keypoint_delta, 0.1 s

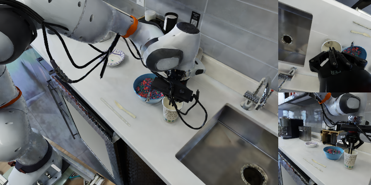R 137 628 512, 0 100 1, -87 -1 50, 10. Camera 741, 0 74 67, 100 0 0

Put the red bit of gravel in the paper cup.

R490466483517498517510498522
